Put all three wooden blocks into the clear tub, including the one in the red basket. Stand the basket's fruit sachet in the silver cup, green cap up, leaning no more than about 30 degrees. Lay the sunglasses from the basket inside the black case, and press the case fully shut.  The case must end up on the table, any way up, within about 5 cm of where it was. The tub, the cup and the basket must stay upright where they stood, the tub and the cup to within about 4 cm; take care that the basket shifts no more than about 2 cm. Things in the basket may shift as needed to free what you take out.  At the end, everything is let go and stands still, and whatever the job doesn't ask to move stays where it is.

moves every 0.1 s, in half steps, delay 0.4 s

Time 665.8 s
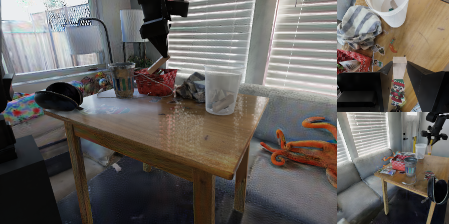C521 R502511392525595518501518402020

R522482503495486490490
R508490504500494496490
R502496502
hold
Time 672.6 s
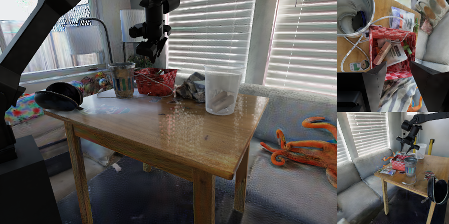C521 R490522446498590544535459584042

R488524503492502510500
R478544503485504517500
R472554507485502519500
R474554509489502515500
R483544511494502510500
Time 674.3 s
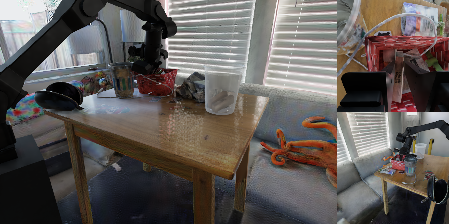C521 R484542449485594532542477588013

hold
hold
hold
hold
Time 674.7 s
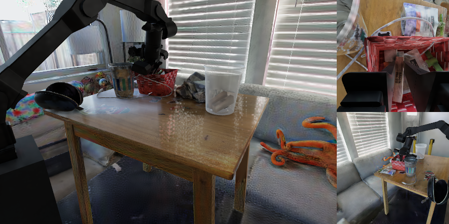C521 R484542449486594532542477588012

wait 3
R502480494502500498490
R505458488504500496490
R507436486510498493490
R507426484512500493490
R513408477514510495490
R522392469516520497490
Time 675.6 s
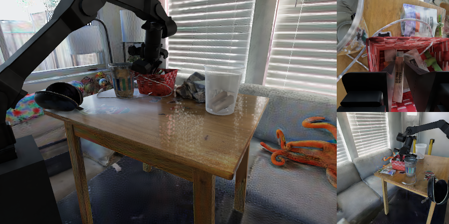C521 R484540449486594533542476587012

R530418453508544508490
R537452444499562520490
R539482440495568526490
R539492442495568524490
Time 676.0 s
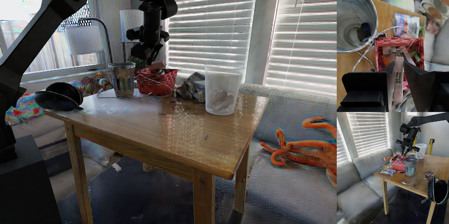C521 R486523445492591541544466583012

R537496442501570520490
R539496442507572514490
R539496442509572510490
R541496440509574510490
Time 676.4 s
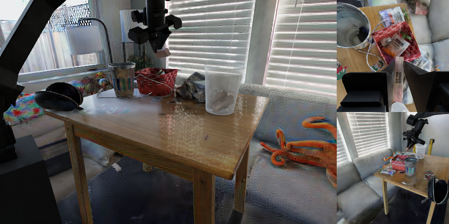C521 R494514434499590543577474558012

R541496440509574510490
R541496440509572510490
R539496440509572510490
R539496440509574510490
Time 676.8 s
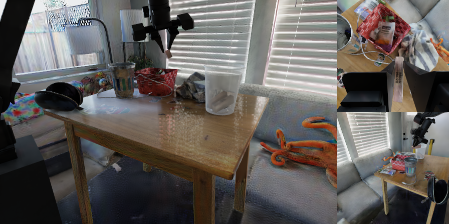C521 R501513422512589543598481511012

R539498440509574510490
R541496438509572510490
R537494442509568510490
R537494446509566510490
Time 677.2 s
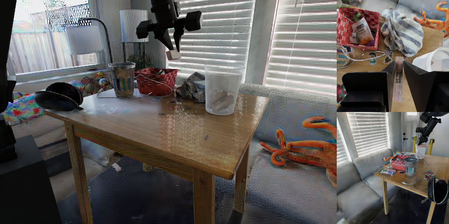C521 R509512410528588538591488461012

R526498459508550508490
R519498471504534504490
R509500484502516502490
R502498496
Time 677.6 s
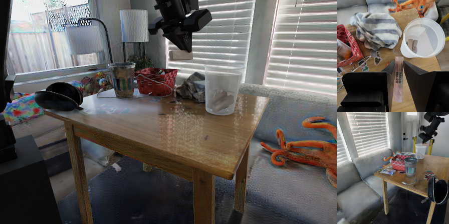C521 R516511398538588527562497421012

hold
hold
hold
R530498505
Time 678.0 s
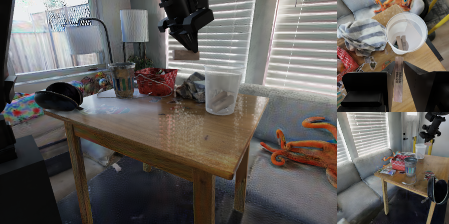C521 R519511393541589520544501410012

R555496513
R589496520500500494490
R609494525504500490490
R605516527507500488490
R591536521507500486490
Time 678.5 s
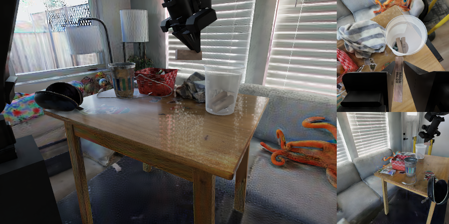C521 R523511394541589520543501410012

R553564515502498496490
R522578507496498506490
R502570502493500512490
R500556500493500512490
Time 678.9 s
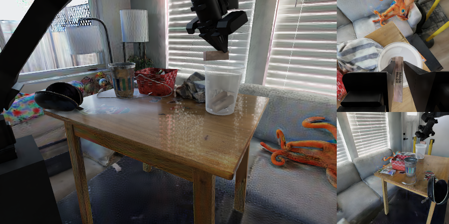C521 R542513398547586523543500410012

R500542502498500508490
R502536500
R500522502500500500515
R500506502500500500515
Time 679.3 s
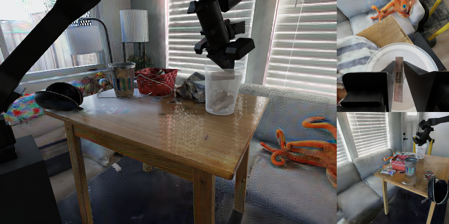C521 R547527399543588521544500410012

R500498500500500498514
hold
hold
hold
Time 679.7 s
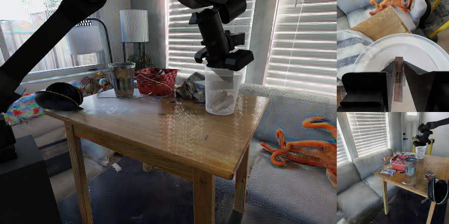C521 R547533399541589520544500410021

hold
hold
hold
hold
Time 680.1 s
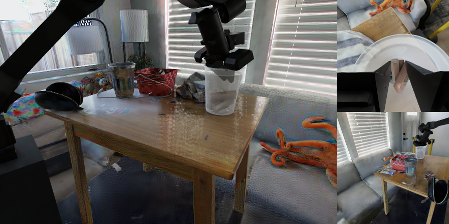C521 R547533399542589521544500410027

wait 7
R500468498502500498500
R500436498504500492500
R494400504509498484500
R490378509511494477500
R452416544507472488500
R420464574498452504500
R401510591493442514500
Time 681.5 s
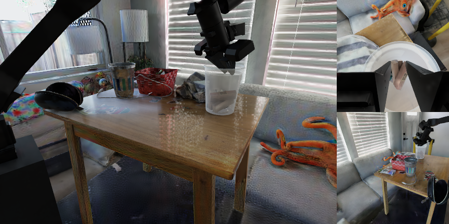C521 R547525399545587522544500410027

R399522593493440516500
R401528593498440510507
R401528591502440506507
R401528593504440502506
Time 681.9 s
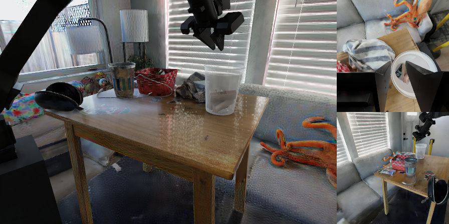C521 R536511409542584535563501422027

R403524591504440500500
R407524589506442500500
R410524586506444500500
R431518565504458500500
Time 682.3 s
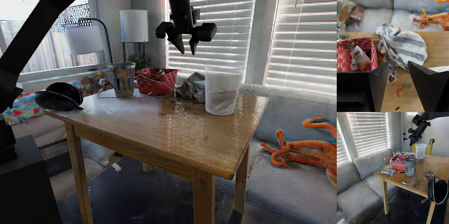C521 R517516428519586547589506454035

R454512544502472500500
R479506521500488500500
R494504506
hold
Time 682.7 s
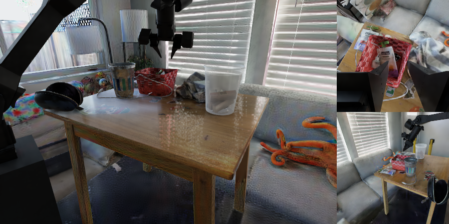C521 R499521445498584554599507492035

hold
hold
hold
hold
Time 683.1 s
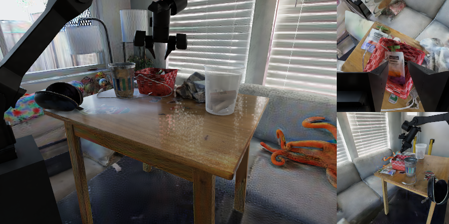C521 R495522449493584553600507500035

hold
R505526510500498498500
R511550521500494496500
R511560525500494498500
R507554524
R503542524502498500500
R499534522
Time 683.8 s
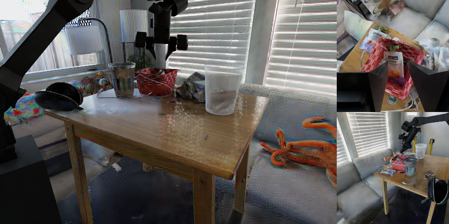C521 R495525450494584554600506501035

R497530518
R497524518
R497516512500498502495
R500504504500500500495
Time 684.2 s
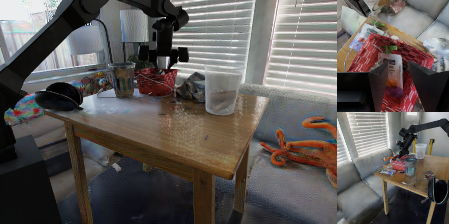C521 R497535455493584554600505504035

R502498500500500500495
R500500500500500500495
R500500500500500500495
R500502500500500502495
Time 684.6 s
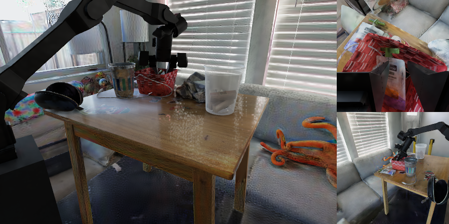C521 R496539458492584554600506505030

R500500500500500500495
R502498500500500500495
R498500500500500500495
R500500500500500500495
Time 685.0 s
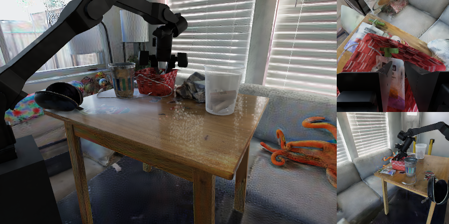C521 R496539458492584554600506505021

R500502500500500500495
R502500500500500500495
R500500500500500500495
R498500500500500500495
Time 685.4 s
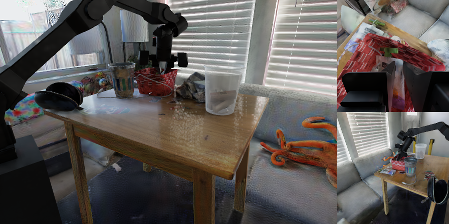C521 R496539458492584554600506505012

R500502500500500500495
R500500500500500500495
R500500500500500500508
hold
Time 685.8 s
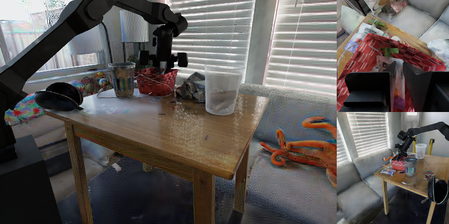C521 R496539458492584554600506505008

hold
hold
hold
hold
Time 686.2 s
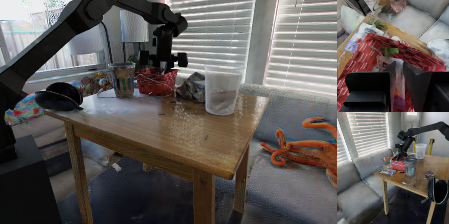C521 R496539458492584554600506505009

R500486498502500500490
R498474496
R496460494504500496492
R496450492506500494492
R495434488508500492492
R495416486510502491492
